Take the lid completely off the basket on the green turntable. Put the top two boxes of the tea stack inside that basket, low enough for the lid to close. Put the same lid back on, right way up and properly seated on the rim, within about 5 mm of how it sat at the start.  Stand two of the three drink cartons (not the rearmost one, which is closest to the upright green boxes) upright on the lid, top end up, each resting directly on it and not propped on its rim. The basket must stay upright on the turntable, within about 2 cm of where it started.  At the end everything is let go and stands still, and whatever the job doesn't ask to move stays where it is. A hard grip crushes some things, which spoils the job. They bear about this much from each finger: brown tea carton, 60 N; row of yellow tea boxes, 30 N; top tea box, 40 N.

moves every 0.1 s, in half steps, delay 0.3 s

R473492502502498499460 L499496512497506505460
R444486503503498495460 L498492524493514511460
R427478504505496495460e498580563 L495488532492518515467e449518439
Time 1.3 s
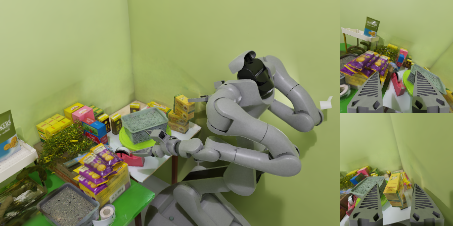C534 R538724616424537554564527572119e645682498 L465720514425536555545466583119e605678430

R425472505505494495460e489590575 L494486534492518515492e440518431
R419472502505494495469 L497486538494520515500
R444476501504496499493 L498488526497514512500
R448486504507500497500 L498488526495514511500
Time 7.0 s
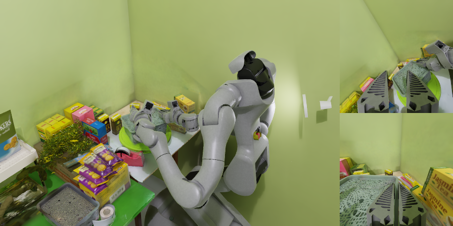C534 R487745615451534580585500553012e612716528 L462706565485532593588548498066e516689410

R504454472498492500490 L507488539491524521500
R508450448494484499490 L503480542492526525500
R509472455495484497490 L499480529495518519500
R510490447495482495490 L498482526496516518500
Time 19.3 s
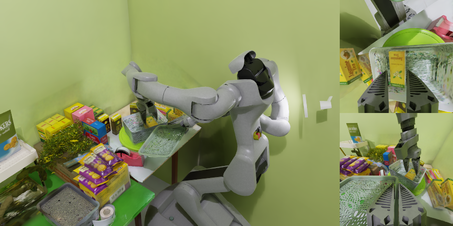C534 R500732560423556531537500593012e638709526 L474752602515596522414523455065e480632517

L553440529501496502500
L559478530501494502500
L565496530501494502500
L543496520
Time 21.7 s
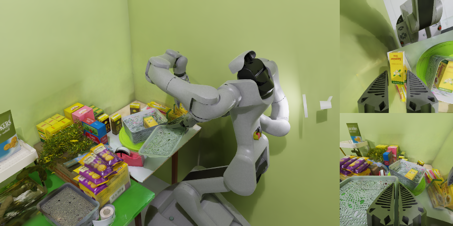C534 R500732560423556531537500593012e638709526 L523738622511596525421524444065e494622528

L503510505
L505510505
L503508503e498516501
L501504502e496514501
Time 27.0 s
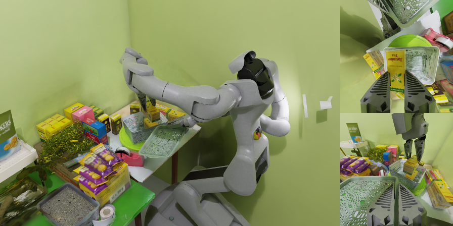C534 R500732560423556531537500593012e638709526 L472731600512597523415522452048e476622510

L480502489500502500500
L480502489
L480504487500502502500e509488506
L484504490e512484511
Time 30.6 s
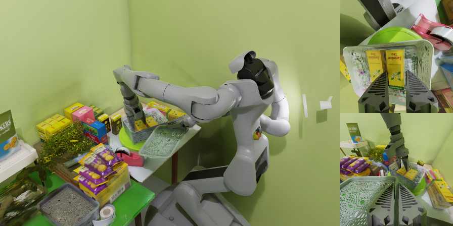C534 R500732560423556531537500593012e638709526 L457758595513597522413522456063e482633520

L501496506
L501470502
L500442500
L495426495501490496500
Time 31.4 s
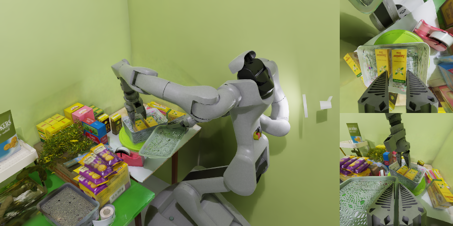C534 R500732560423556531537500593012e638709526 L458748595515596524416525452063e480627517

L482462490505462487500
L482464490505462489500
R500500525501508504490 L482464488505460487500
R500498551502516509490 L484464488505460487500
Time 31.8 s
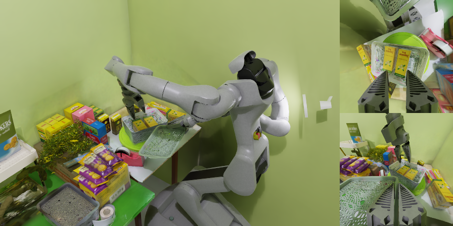C534 R500732560423556531537500593012e639709526 L458738595518594529429533438063e475622509

R502502570504524509490 L484470488503464488500
R503502575506526510490 L486474491502470490500
R502502568504524509490 L488480491502474490500
R504504569504524509490 L490480489502474490500
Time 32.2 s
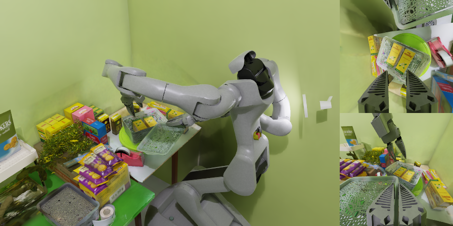C534 R499731567423553537544501590012e640709526 L456730594517591538450541424063e470617496

R505504575504524509490 L492480490502472490500
R505504573504524509490 L492480490502472490500e490494455
R508508572504524509490 L491482488502474490500e492496457
R511510568504522509490 L494488488501476488500
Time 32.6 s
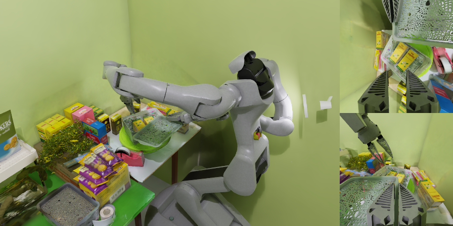C534 R499732581427546551558502581012e641707524 L455724594516589543468546417063e468614488

R511510558504518507490e489492477 L494492488500480490500
R508508545503514505490e487492476 L496494491499484494500
R504508526499508504490 L498500489499488496500
R503504523501508504490 L498502491499490496500
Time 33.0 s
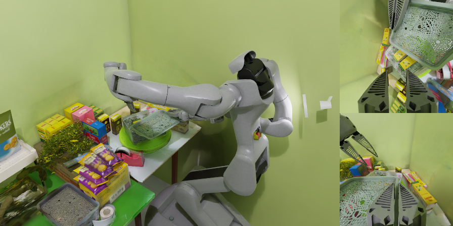C534 R501733595434540563570503571012e639707522 L454719594514587548484550415063e467613481

R503506523501508504490 L498502491499490496500
R505506524501506502490 L498502491499492496500
R505502522501506502490 L500504490499492496500
R504502517e493496488 L500506490499494496500
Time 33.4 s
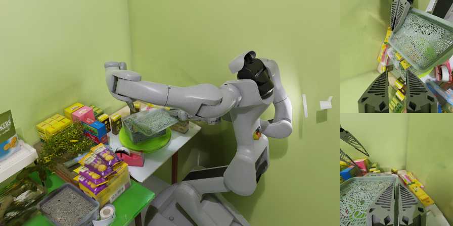C534 R501734601437538568574505567012e637706519 L453717594513586550490551414063e467612478

R503502515501504502490e491494486 L500506492499494496500
R503502507e499502504 L501508494497496495500e499504498
R503502507 L501508494497496497500
R502500511500504500490 L502512490497494495500
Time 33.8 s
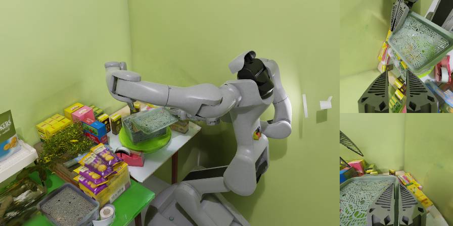C534 R502735605438536570576505564012e636707519 L453716593512585551494552415063e467611476

R503500515 L503512488499494496500
R502500511501504502490 L499500496
R503502507 L499502496
R503500505 L499504498
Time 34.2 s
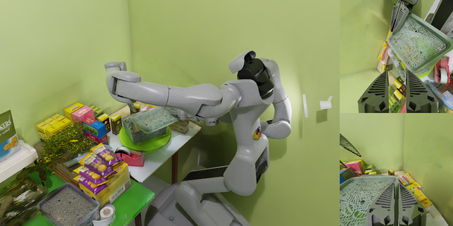C534 R502735606439536571577506563012e635707519 L453717593512586550496551414063e467612476

R503500505 L499504498
R503500505 L499504498
R503500505
hold
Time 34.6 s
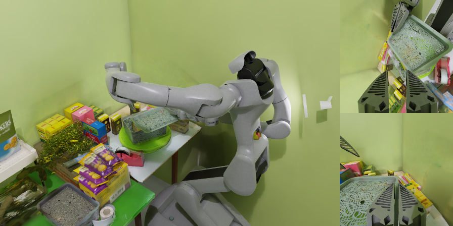C534 R502735607440535572578506562012e635707519 L453717593512585551497552414063e467612475

hold
hold
hold
hold
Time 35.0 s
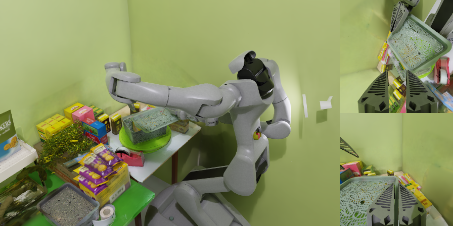C534 R502735607440535572578506562012e634707519 L453717593512585551497551414063e467612475

Re504506511 Le500500500
R479502510500504500490 L498500501500494498500
R475498509e472518516 L498500501500494498500e499500496
R465500510498506501490 L496500501501490496500
R474502506e470518515 L498500501501492496500e499500494
R484500498e490516524 Le500500498
R467502509500504500490 L495500503503488497500
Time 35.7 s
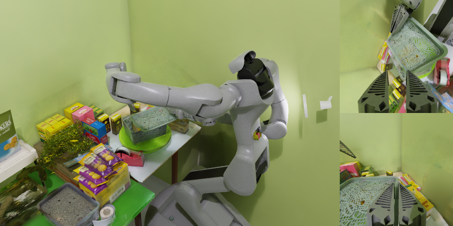C534 R500736610442534574580506559012e631710521 L452717593511585551501551414063e467612475

R470502507e465516518 L495500503503488497500e498502491
R461498509500504502490 L492500500501486494500
R462502512500504500490 L493498503502486492500
R472498506e467508511 L495500503503492497500e499502494
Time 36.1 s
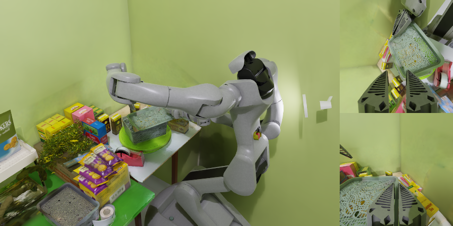C534 R496736612445535576582506557012e624713524 L452717593510584553508552415063e467612474

R478504507500504500490 L493500504503484495500
R476514507500504500490 L488502506505472489500
R479508503 L489500504504478493500
R491510502 L487500503504478493500
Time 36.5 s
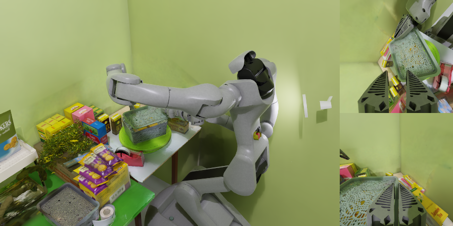C534 R490737615447535578584506554012e617715526 L450717594508583555518553417063e467612472

R498516501 L486500507505470489500
R498520500 L484500507505470489500
R499518498 L488502506504476491500
R499514498 L491504504502480492500
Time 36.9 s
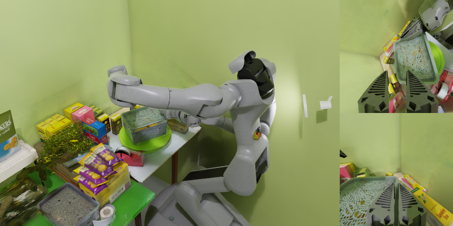C534 R487739615448534578585507553012e614715527 L448717595504581558536553423063e467612470

R499510498 L496504501501488496500
R499510498e498496491 L500504502500494498500
R499512498e498496491 L501502502501494496500
R499514498 L500502502501492496500
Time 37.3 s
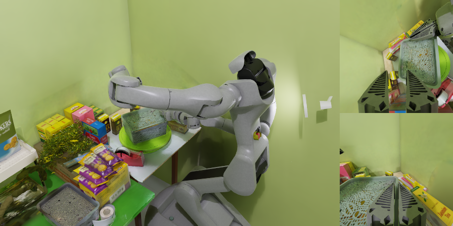C534 R487742616449534579585507553012e614715527 L445717596498580560551552432063e467612469

R500512498 L500504502501492496500
R500506498
R500504500 L504502501
L504502501
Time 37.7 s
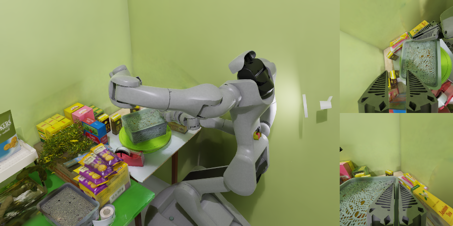C534 R487744615448534578585507553012e614715526 L444717597497580560556552435063e466612469

hold
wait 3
R500502498500500500522 L497502505503492497529
R500502498500500500522 L492506508503484495529
R500500500500500500518 L486514509502476490515
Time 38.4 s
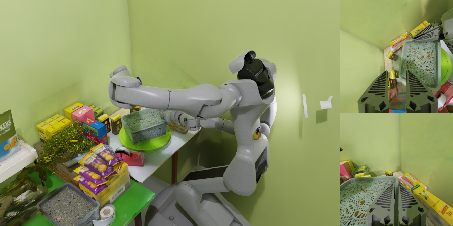C534 R487744615448534578585507553012e614715527 L444717597497580560557551436063e466613469

L484516515503470488500
R497472503502498499540 L480520514503466486500
R494444507505498497540 L480522514503464486500
R481452526514488491530 L480522514503464486500
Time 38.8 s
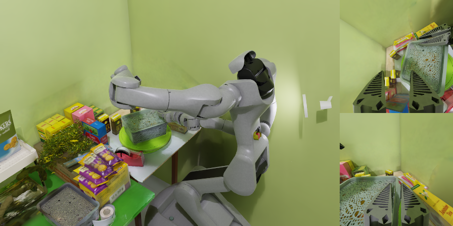C534 R487745615448534578585507553031e614715527 L442718599493578562568550446091e466614470

R472474543524480487513 L483524512503466488500
R464490557524478485506e494518550 L483522510503468488500e492534519
R456496557520476484500e483516554 L485522511503470488500e493534519
R463502543513482487500 L491528502500478490500
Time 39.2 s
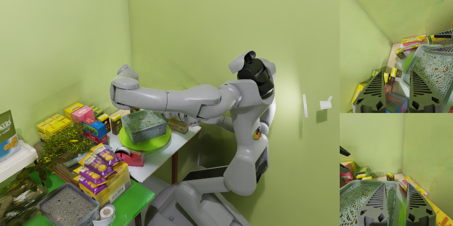C534 R485738619445532577581500558076e613716530 L438720603484576563584544468091e465618474

R460500540504486491500 L493522504500482492500
R447504541496486491500 L490514508502480492500
R439504543494486492500 L490516508502478492500
R456500531497490495500 L493514504499486494500
